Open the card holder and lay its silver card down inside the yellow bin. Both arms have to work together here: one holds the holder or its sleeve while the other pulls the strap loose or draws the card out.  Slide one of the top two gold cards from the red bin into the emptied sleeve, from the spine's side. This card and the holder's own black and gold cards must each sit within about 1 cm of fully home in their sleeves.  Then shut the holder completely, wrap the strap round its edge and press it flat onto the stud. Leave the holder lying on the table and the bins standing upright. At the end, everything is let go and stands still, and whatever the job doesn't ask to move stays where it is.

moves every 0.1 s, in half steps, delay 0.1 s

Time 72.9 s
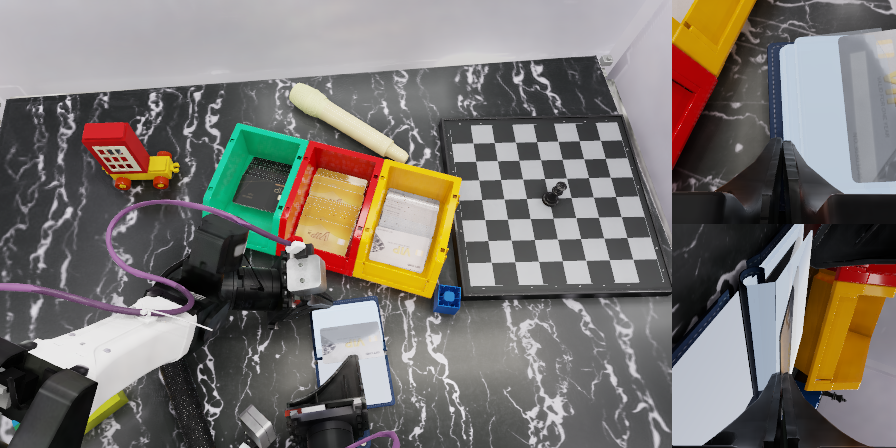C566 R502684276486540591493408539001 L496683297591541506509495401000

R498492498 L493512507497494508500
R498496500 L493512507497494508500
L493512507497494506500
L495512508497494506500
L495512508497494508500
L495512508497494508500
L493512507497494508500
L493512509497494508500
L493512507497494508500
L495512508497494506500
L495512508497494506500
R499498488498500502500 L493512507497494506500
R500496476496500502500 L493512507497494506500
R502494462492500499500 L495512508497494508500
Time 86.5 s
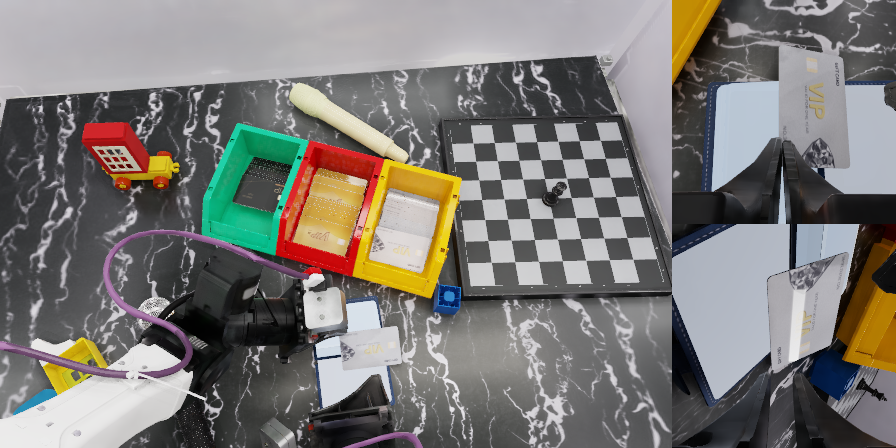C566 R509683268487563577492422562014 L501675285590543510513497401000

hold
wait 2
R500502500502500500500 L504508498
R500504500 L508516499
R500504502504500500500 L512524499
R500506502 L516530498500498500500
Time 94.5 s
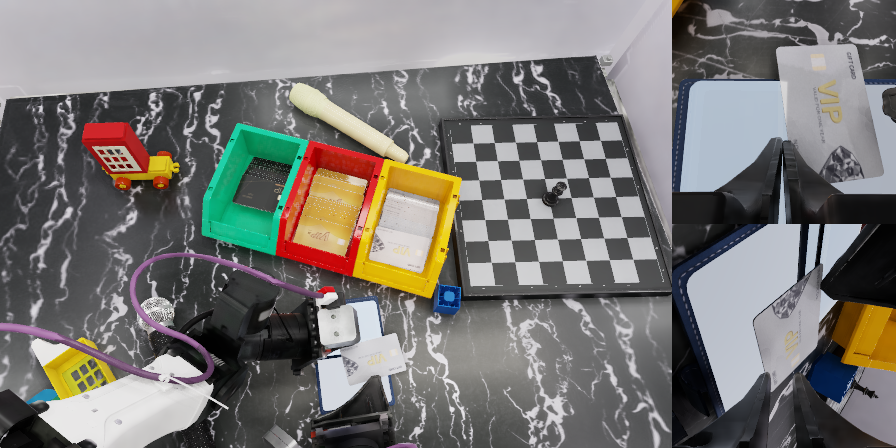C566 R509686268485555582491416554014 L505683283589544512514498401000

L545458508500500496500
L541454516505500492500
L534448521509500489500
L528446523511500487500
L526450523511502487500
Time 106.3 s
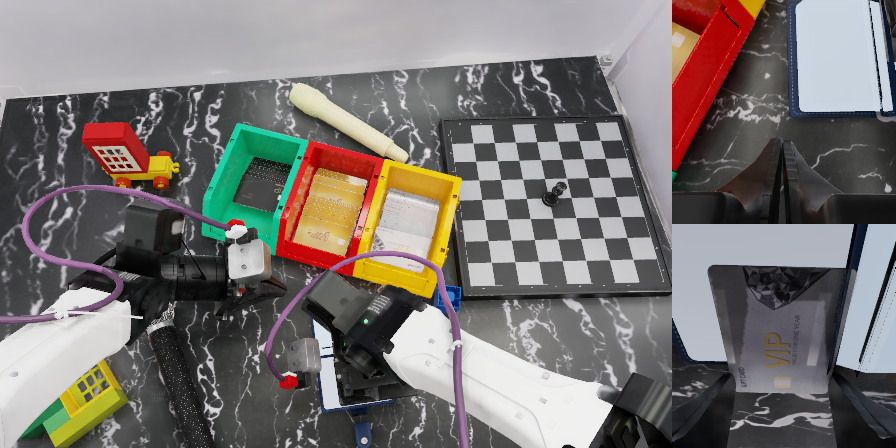C566 R518689274495600499486501599053 L480673299590543511513497401000

R503496492
R503492490
R503490486
R503482486
R505476484
R507468487
R505462488
R503454488
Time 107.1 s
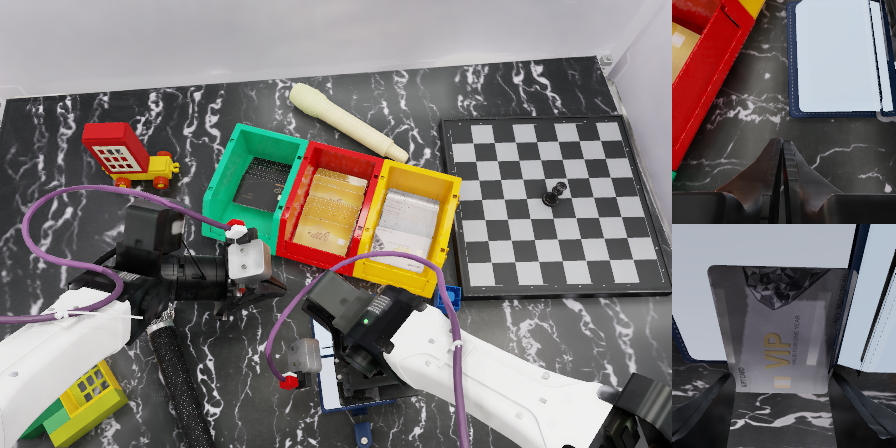C566 R519689274496600498486501599053 L480673299590543511513497401000

R501448490
R497450494
R492456497506500505490
R488462501506500505490
R486464503505500507490
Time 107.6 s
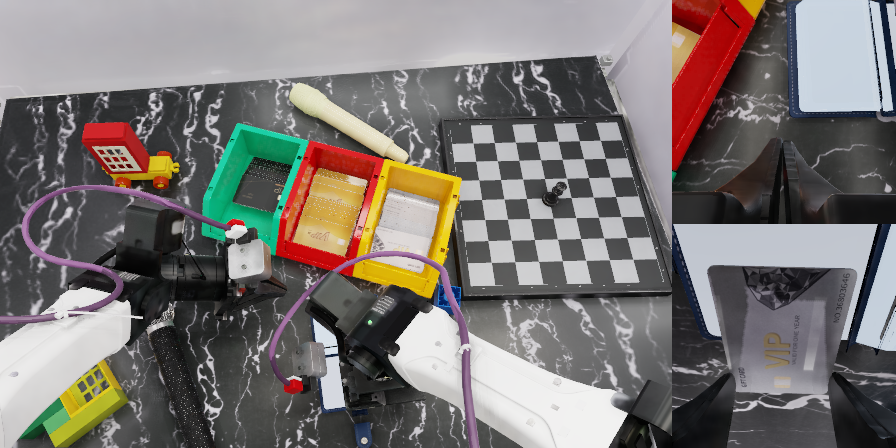C566 R521687272498600496486503599053 L480673299590543511513497401000

R486464505505500507490
R484464504507500507490
R484466504507500507490
R488476503506502505490
R496488502
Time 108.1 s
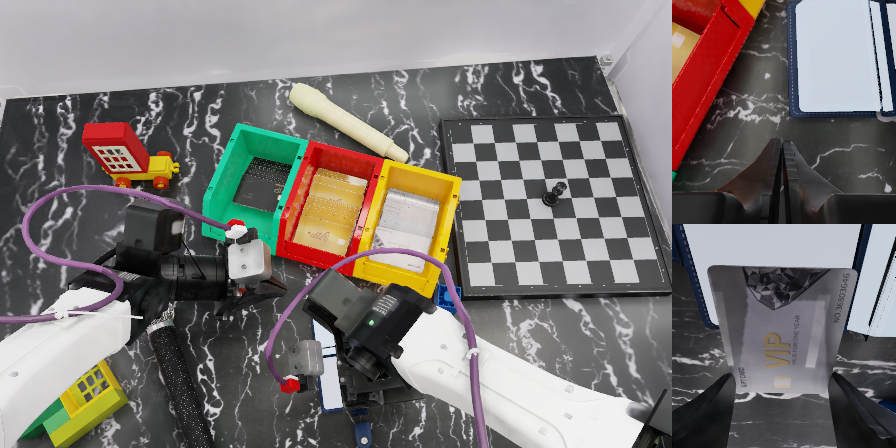C566 R519683272496600498486501599053 L480673299590543511513497401000

hold
R504506498
R504506500
R502506500
R502506500
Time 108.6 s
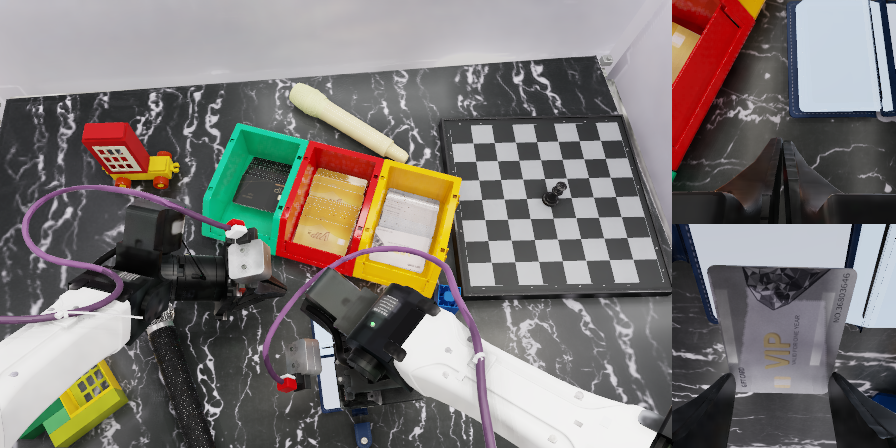C566 R518681272495600499487500599053 L480673299590543511513497401000

R502506500
R502506500
R502506498
R502506498
R504506498
R501488508504498500490 L498500502510500503500
R499472516512498501490 L495502506520502506500
R495446530522498502490 L493502507527502509500
R490420543532498505490 L491504505533504509500
R486422539528498507490 L492502499527504509500
R488414547531500509490 L494500501529504509500
R493416554531504507490 L496500502533504509500
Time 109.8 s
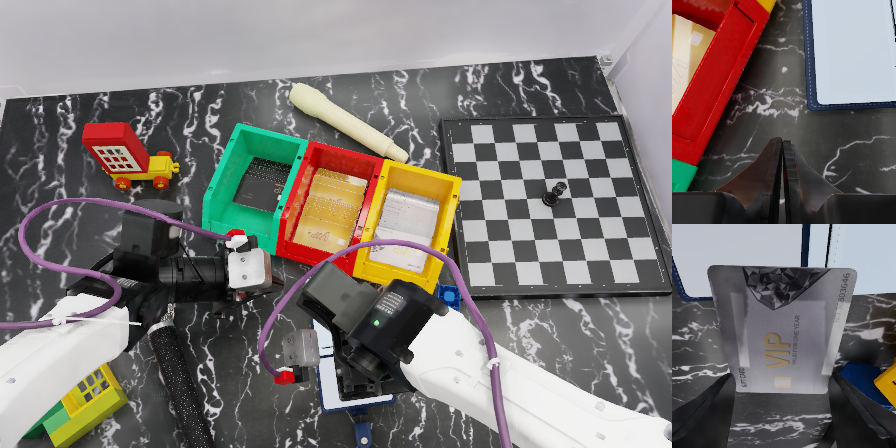C566 R518675277495599509487490599053 L479673301588544515512509401000

R496434544526504504490 L496502498527504509500
R504440561526512504490 L496504498529504509500
R515450576524518504490 L498502504533506509500
R525460593520528504490 L496502504537506512500
R534470606518534504490 L496502502539506512500
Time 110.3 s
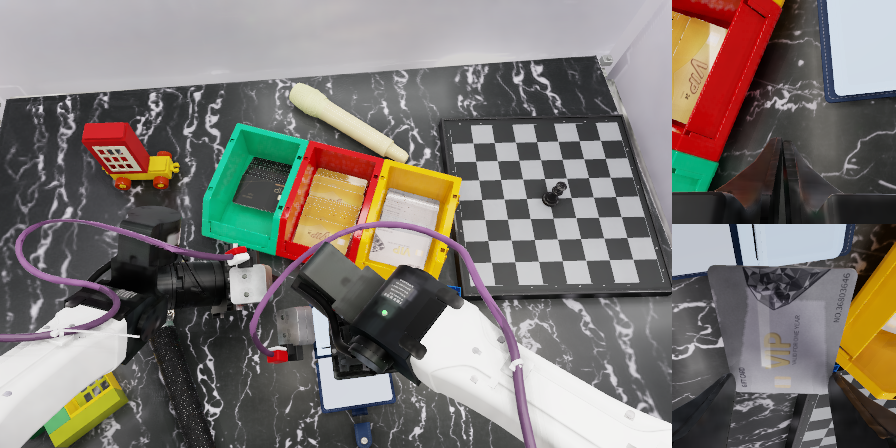C566 R517666285494597522491478597053 L478673302587545520510524403000

R536486606514536499490 L496500504541506512500
R535500596510534497490 L494498503541504512500
R526500571508526499490 L495498506533504509500
R522496562508524499490 L495498506529504509500
R519492554508522501490 L498498504528504507500
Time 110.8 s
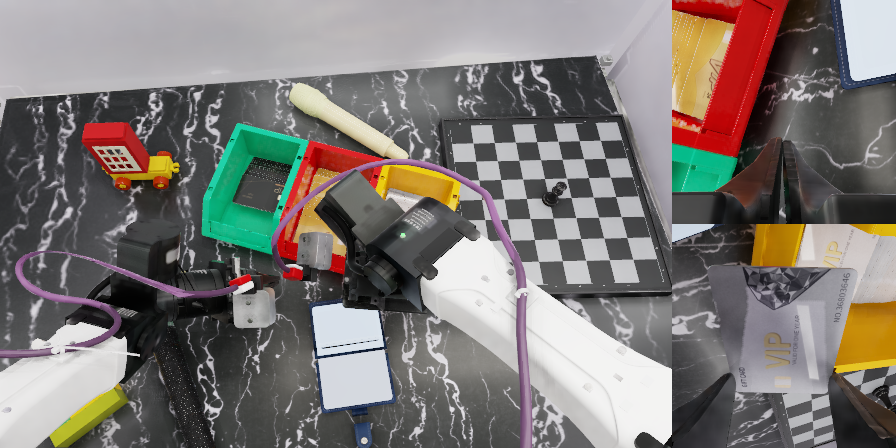C566 R523665301500596528509472596053 L477673303585545527506542409000

R517490556508520501490 L498500500525504508500
R519494552508518501490 L498502496521502508500
R517496538506514499490 L498498498518502506500
R515496534506512499490 L498496498518502506500
R511494531506512501490 L496498498518502506500
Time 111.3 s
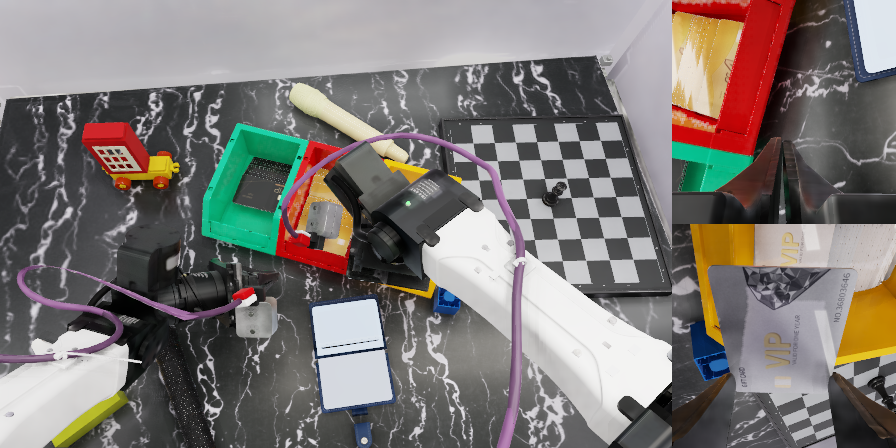C566 R525665308502595530518470594053 L477673304584545530503551414000

R511494533506512501490 L496500496518502506500
R515494536506512501490 L498502496518502506500
R515496534506512501490 L498500496518502506500
R515496534506512501490 L498500496518502506500
R512496527504510500490 L498498496514502503500
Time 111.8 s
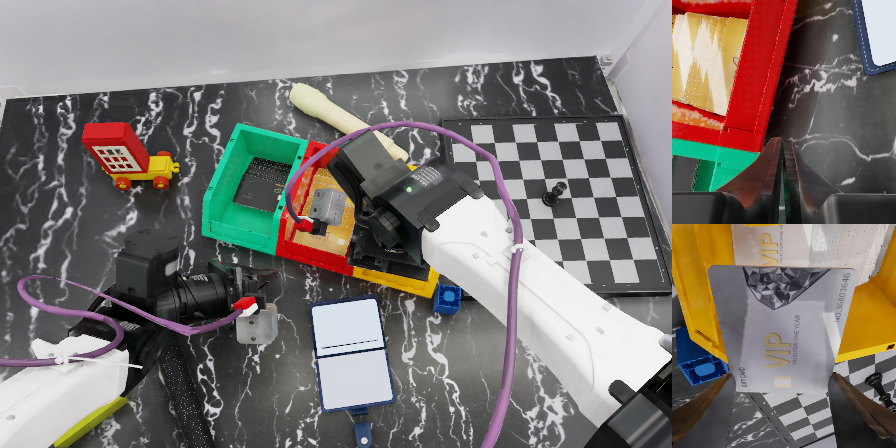C566 R526665312504595531522469592053 L476674304583544533502557418000

R508494523504508500490 L498498496510502503500
R506494517504506500490 L498498496508502503500
R507494515504504500490 L499500494506502503500
R507496515504504500490 L499500494
R507496515506504501490 L499500494
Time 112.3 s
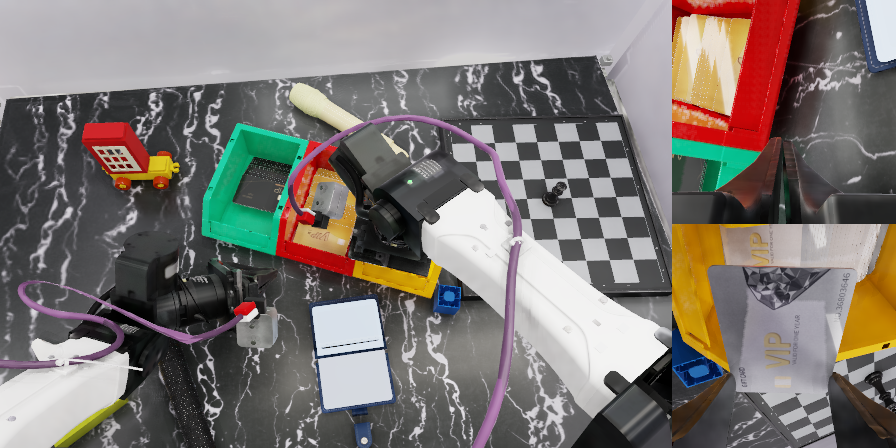C566 R526665313504595531524469592053 L476673304583544534501560420000

R507496515504504500490 L501500494
R503496512
R499498510
R498500504
hold
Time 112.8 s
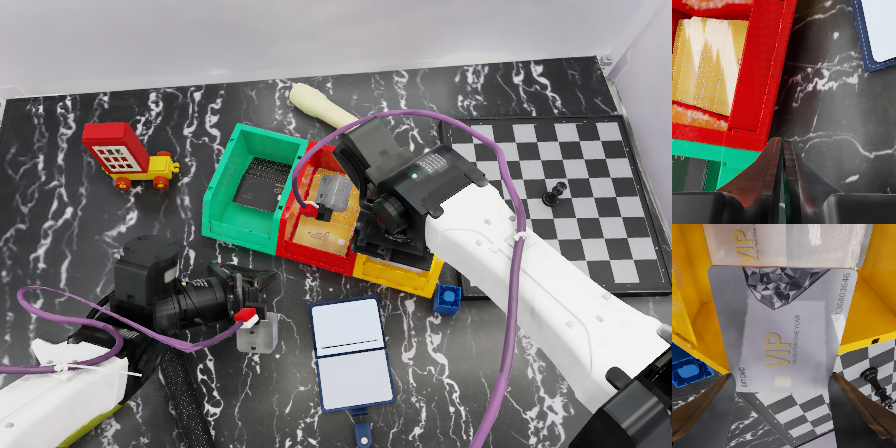C566 R527664315505595532526468591053 L476673303583544534500562421000

hold
R501512510494500501490 L504506502
R504524520486500505490 L508510503
R507534531477502508490 L512514505
R512542527471500509490 L513522507
R511544513469496509490 L513530509
R504544498469492507490 L515536509494498501500
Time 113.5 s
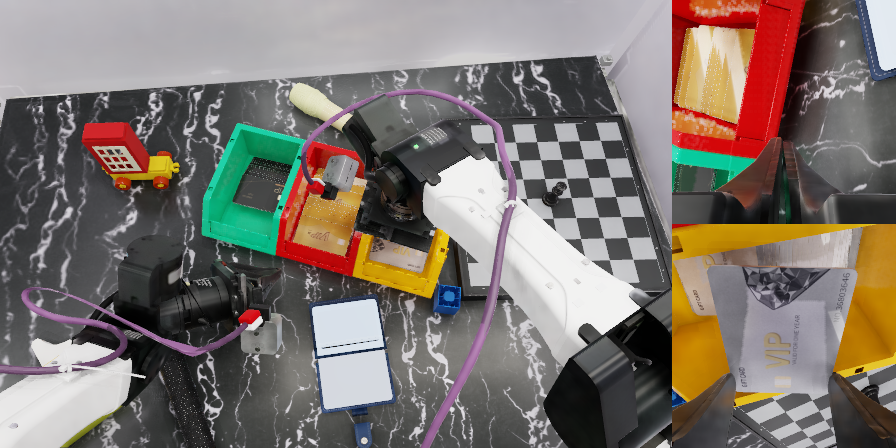C566 R529669322504596527531474591053 L478673304583543535499564423000

R499544488471492507490 L515536509494498499500
R495544487473492508490 L517530512494498499500
R495542486477492508490 L515526513
R497536488481492506490 L513524513
R497526488483492506490 L511518515
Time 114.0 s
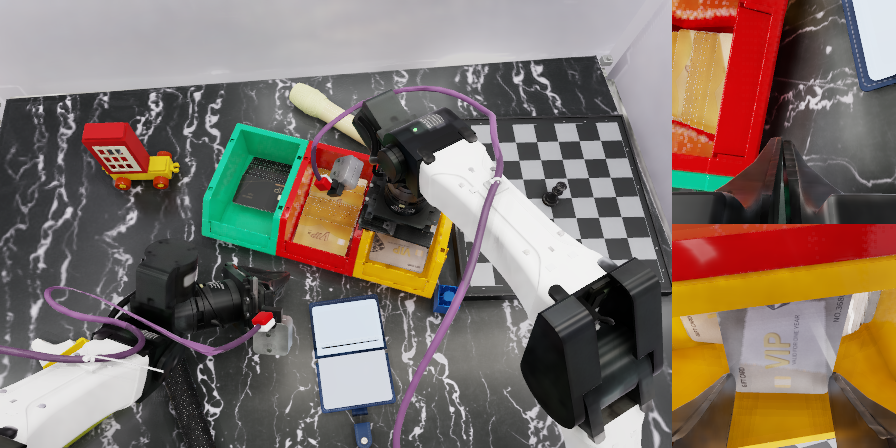C566 R530677323501599515532486594053 L480678304583544534498563422000

R495522487487492505490 L507512515
R495520489489494505490 L505506514
R495518487491494505490 L505504514
R495520487493494505490 L505504513
R497526490494494503490 L505504513
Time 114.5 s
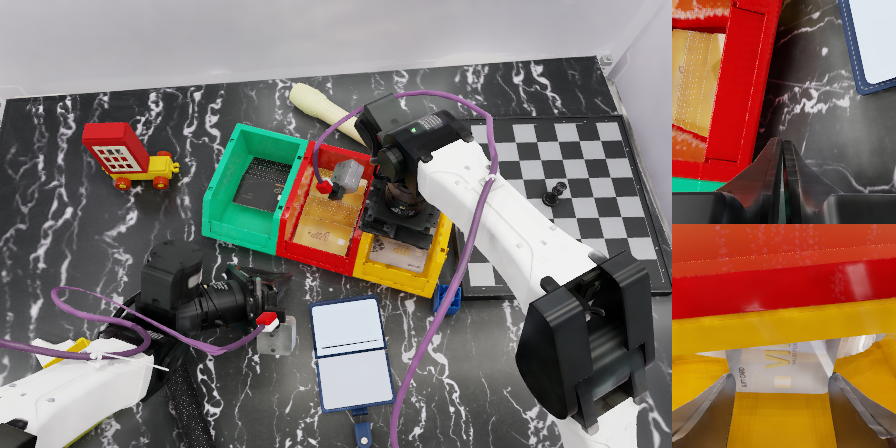C566 R529680323500599512531489594053 L481679304583544534498563422000

R499528486492494503490 L503506510
R500524484492494503490 L501504506
R500522484492494503490
R502520482490494501490
R502516482490494501490
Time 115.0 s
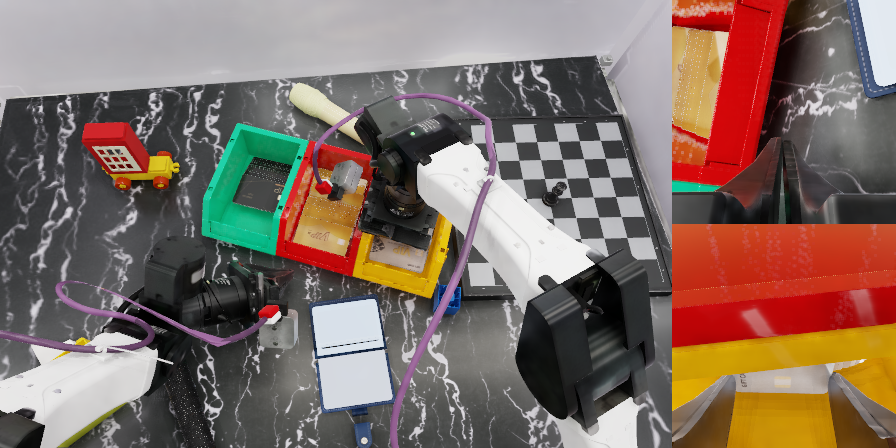C566 R529682324499599513531488594053 L482679306583544534499562421000

R502516482490494501490
R502516482490494501490
R501514484490494501490
R501512486492496501490
R501508490
